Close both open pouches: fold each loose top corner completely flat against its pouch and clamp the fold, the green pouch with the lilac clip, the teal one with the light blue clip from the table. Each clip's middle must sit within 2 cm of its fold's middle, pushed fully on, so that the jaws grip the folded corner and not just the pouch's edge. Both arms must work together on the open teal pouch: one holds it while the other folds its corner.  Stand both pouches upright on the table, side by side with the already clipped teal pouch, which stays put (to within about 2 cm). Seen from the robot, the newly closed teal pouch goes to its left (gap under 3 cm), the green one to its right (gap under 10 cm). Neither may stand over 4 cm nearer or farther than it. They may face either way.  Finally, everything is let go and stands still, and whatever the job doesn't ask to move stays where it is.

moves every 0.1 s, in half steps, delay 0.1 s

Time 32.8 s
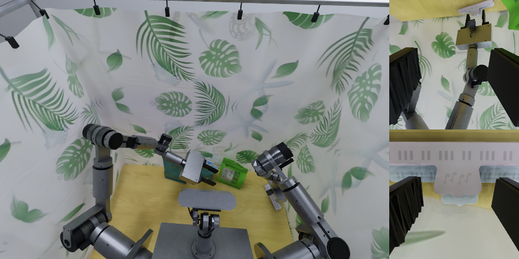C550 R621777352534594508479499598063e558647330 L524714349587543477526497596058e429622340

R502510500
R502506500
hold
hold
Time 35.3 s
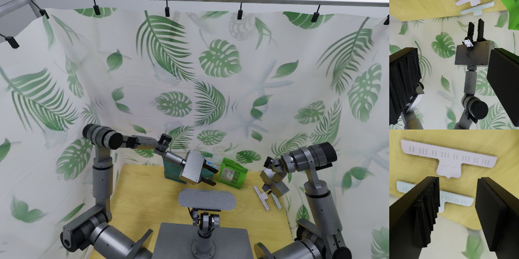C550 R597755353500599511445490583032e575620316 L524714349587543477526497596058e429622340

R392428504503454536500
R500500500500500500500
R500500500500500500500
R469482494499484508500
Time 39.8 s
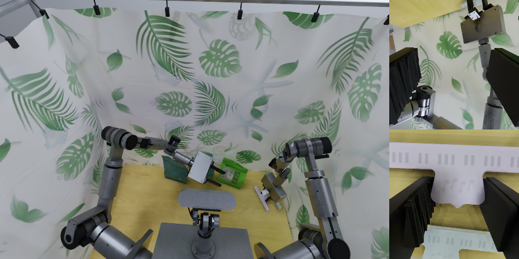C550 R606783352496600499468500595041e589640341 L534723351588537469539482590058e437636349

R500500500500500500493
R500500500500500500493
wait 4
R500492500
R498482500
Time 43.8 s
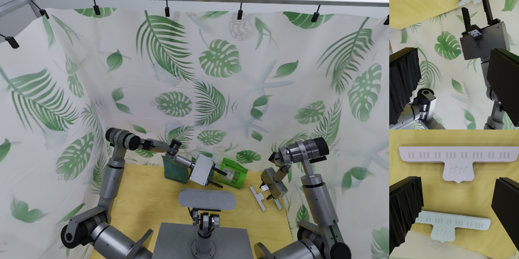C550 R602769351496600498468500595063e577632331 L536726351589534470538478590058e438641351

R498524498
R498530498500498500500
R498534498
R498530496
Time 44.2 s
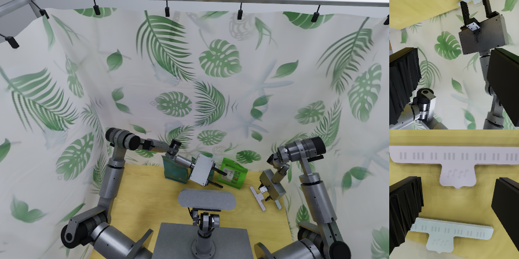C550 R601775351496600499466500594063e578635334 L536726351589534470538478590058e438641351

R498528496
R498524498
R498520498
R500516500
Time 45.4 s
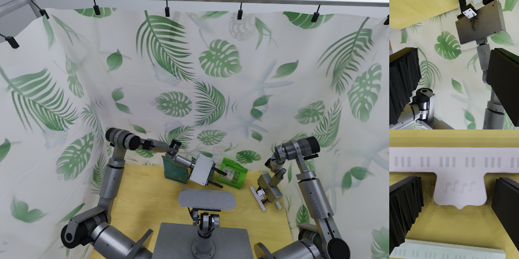C550 R600782351496600499467500594063e579641339 L536726351589534470538478590058e438641351

R500500500498500500471
R500500502500500500471
R502500502500500500491
R500500498498498502493
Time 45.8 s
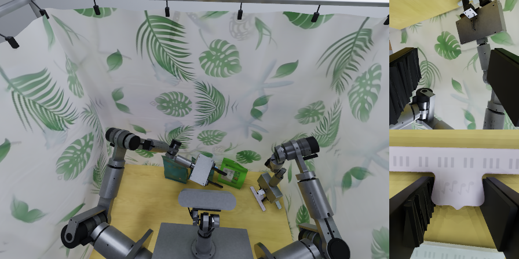C550 R600782351496600498466500594041e579641339 L536726351589534470538478590058e438641351

R500500500500500500493
R500500500500500500493
hold
hold
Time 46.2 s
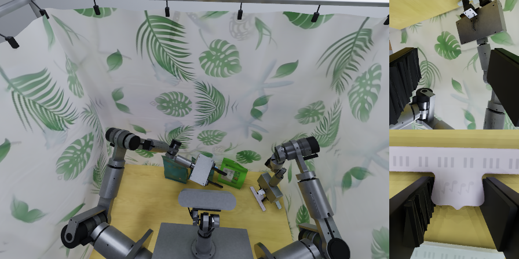C550 R601782351495600498466500594041e579641339 L536726351589534470538478590058e438641351

R500498500
hold
R500496500
R500494500
R500490500
R500488500
R500490502
R500492500
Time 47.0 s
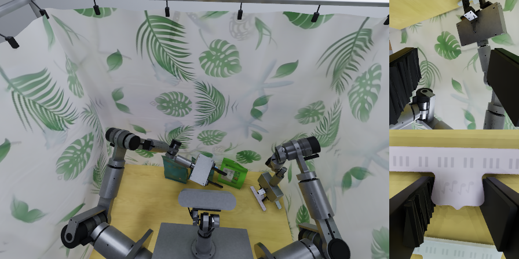C550 R601780351495600498466500594041e579640338 L536726351589534470538478590058e438641351

R500494500
hold
hold
hold
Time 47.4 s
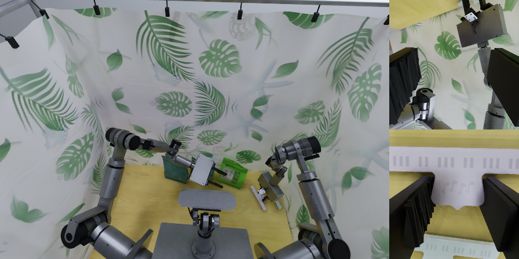C550 R601780351495600498466500594041e578639337 L536726351589534470538478590058e438641351

R500492500
R500482500
R486462499502492502490
R474446498504484502490
R452428500508470505490
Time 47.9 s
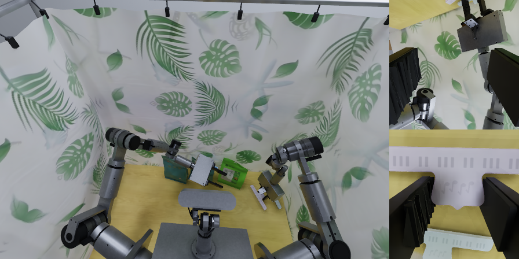C550 R598772350494600499461499592041e576633331 L536726351589534470538478590058e438641351

R438416499511458507490
R424408500513452509490e467434404
R416410500515448509490e470442400
R414408501517446509490 L502502500
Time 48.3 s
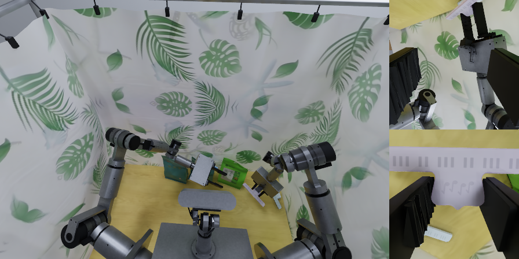C550 R582754350488599504431488572041e571620314 L536726351589534470538478590058e438641351

R412408503519446511490 L506502498
R422418504517454511490 L510504495
R432428501513458509490 L514506495
R452450502508470505490 L521508492
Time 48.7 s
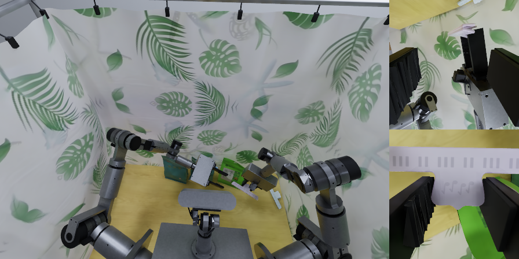C550 R565736349478597508412477541041e571611298 L538727350589534471538478590058e440642351

R468468502506482504490 L529510490
R486486499504492502490 L531512490
R498496500 L531514488
L523510490
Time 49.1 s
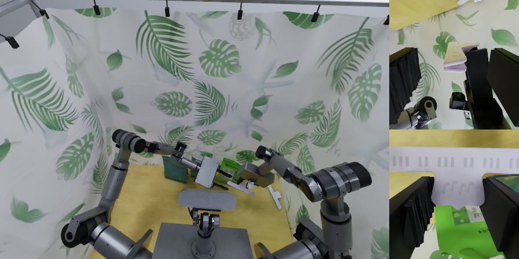C550 R561732349476597510409474533041e572609293 L545729348589534471538477590058e443644350

L514506493
L508504497
Re510496503
Re510496503
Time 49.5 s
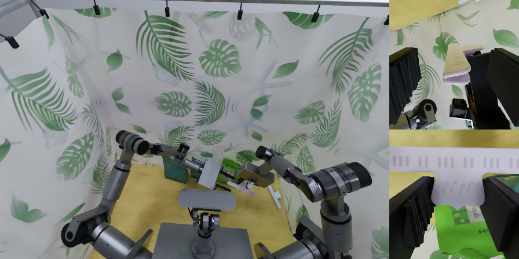C550 R561732350476597510409474532041e572609293 L547730347589534471538477590058e445645350

hold
hold
hold
hold
L500500500500500498460
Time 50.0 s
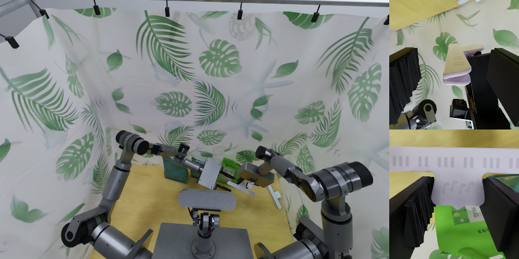C550 R561732350476597510409474532041e573609293 L547730347589534471538477590058e445645350

L500500500500500498460
L500500500500500500479
L500500500498500500490
L500500500498500498494
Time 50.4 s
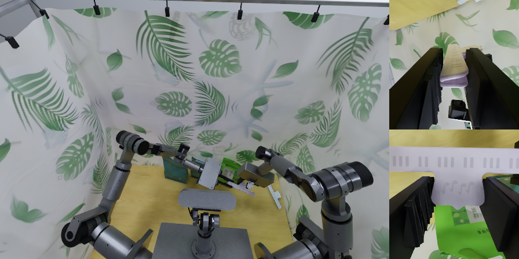C550 R561732349476597510409474532041e573609293 L547730347590533471538478590018e445646350

L500500502500500498495
L500500502500500500495
L500500500498500500505
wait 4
R500500500500500500528
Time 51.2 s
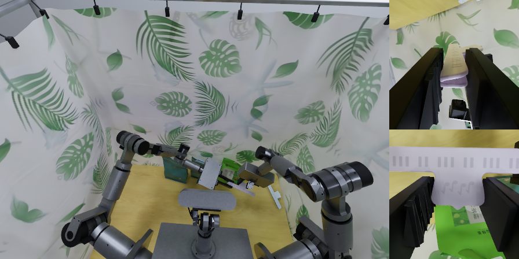C550 R561732349476597509409475531041e573609293 L547731347590533470538478590018e446646350

R500500500500500500528
R500500500500498500510
hold
hold
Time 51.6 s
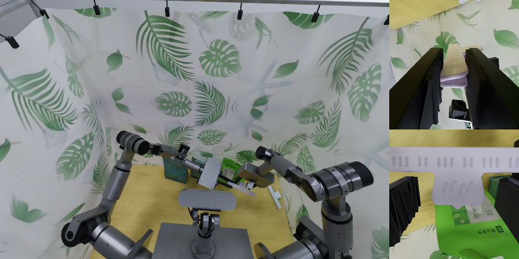C550 R561732349476597509409474532068e573609293 L547731347590533470538478590018e446646350

hold
R500500498496504498500 L500500500504500500500
R500498500494508496500 L500500500506502498500
R502494500489522491500 L500498500514504495500
R504492498481534487500 L500498500521506492500
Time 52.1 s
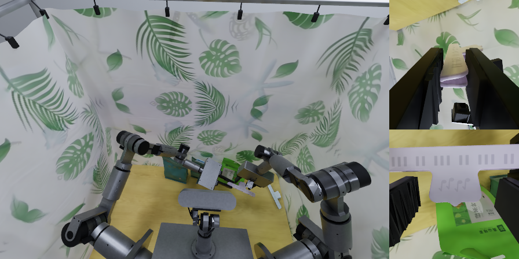C550 R561731349479598506412479542068e570610293 L547731347590533470539473588018e445646350

R504490500473546486500e465524515 L500498500529508490500
R506488500467558482500e470528530 L500502500535508487500
R504488498467562486500 L500500500537510487500
R502490496465564491500 L500500500537510487500
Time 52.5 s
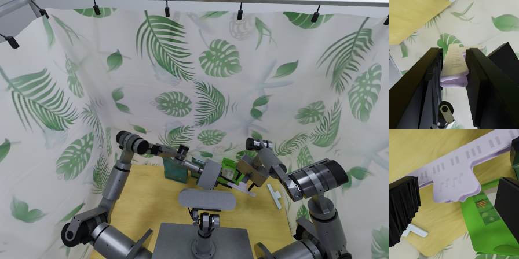C550 R562729348489599489437502578068e564616298 L547730347591532472541448575018e445646351

R504492496468566498500 L500500500537510487500
R502496494470568504500 L500500500537510487500
R500498494471570510500 L500500500539510485500
R499498492471570514500e550496544 L500500500539510485500
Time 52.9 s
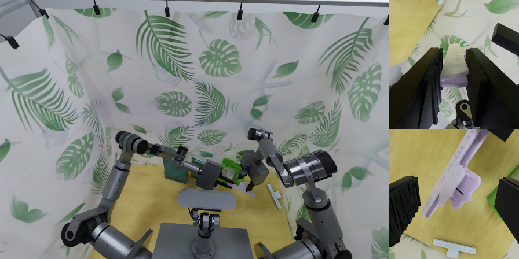C550 R562727347476594474483522596068e566619308 L547730347592530474539424552018e444647351

R500498494477560516500 L500500500533508489500
R500500494483552517500 L500500500527508492500
R500500494487538513500 L500500500519506492500
R500500496492524507500 L500502500514504495500
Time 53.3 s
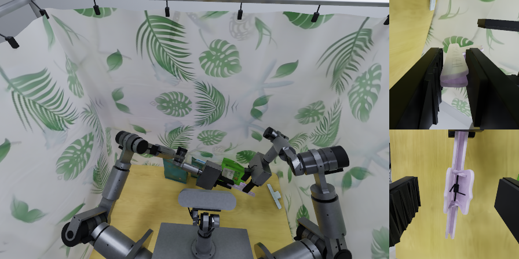C550 R561727345455585474517537591068e574618314 L547730347592529474536413533018e444648352

R500500498496512502500e500502502 L500502500508502497500
hold
hold
hold
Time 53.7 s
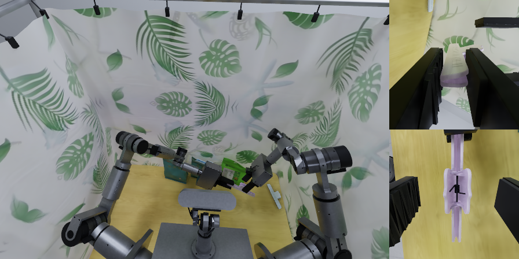C550 R561727345453585475522539590068e576617314 L547731347592528475535411530018e444648352

hold
R500500500500500500460
R500500500500500500460
R500500500500500500474
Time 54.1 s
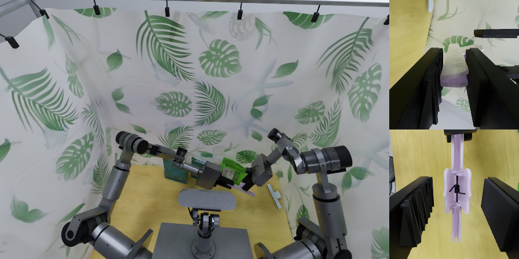C550 R561727345453585475522539590032e576617314 L547731347592528475535411530018e444648352

R500500500500498500485
R500500502500500500494
R500500500500500500495
R500500500500500500495
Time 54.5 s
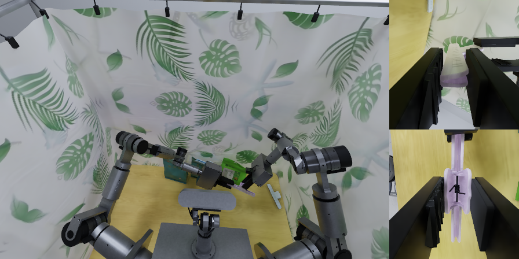C550 R561727345453585475521538590022e576617314 L547731347593528475535411530018e444648352

R500500500500500500505
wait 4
R500500500500500500490 L500500500500500500540
L500500500500500500540
R500500500500500500491 L500500500500500500517
R500500500500500500492
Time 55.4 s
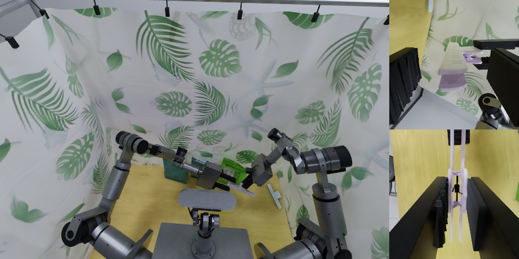C550 R561727345453585475521538590012e576617314 L547731347593528475535411530058e444648352

hold
hold
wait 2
L496498500
L492498503
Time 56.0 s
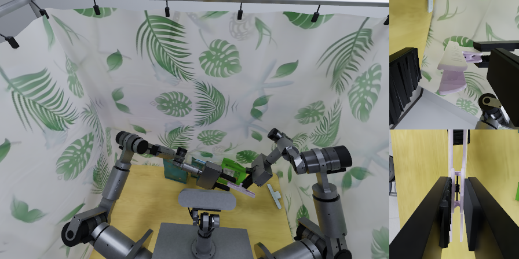C550 R561727345453585475521538590011e576617314 L547731347593528475535411530058e443648352

L481494508
L467490509
R503496510504502500500 L459488511
R503492518508504499500 L457486511
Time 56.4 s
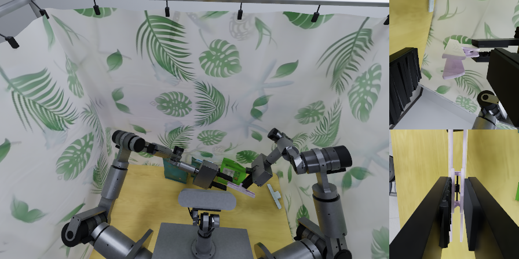C550 R562727345453585476522538590011e576617313 L541729349593528474535411530058e439646353

R509482543518508499500 L465488509
R513472563528510500500 L476492506
R514466583536514499500 L488496503
R518462601542518499500e489488467
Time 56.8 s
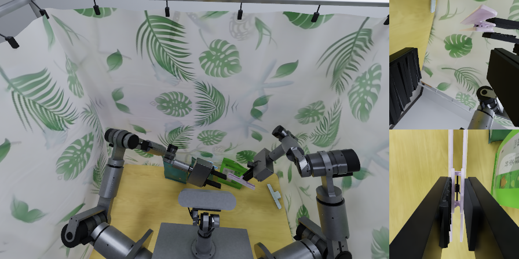C550 R564722359452588497530519593011e577614310 L535727350593528475535411530058e435643354

R512472583536514499500e484496479
R509486569530512498500
R505500542518508499500
R504508520508504499500
